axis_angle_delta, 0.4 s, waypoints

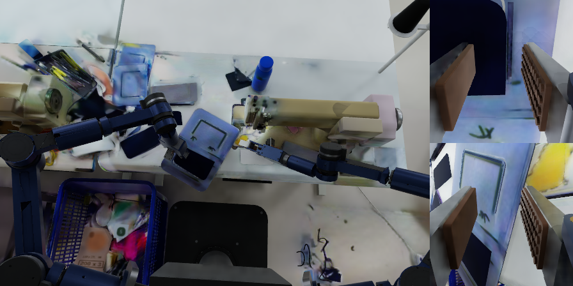R 442 -83 70, 40 70 -59, -8 -62 -78, 30. L 406 173 34, 0 1 -100, 45 89 1, 31. Camera 144 20 1174, 26 1 -97, 5 -100 0

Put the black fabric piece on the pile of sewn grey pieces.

right position: 0.0 0.0 0.0; rotation: -0.52 -0.21 -0.83 0.1; gripper: 3.2
left position: 0.0 0.1 -1.6; gripper: 3.2
